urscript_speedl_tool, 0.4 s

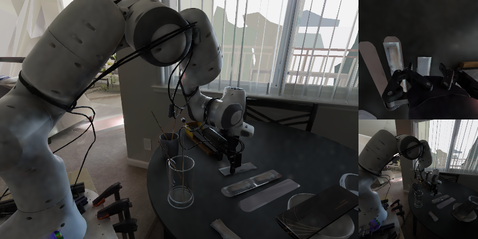R 204 534 737, 0 100 0, -38 0 93, 89. Camera 562, 0 39 92, 100 -1 0

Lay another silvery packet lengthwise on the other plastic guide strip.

speedl(in_tool([-0.002, 0.001, 0.002, 0.00, 0.00, 0.00]), a=5)
rq_move(8)
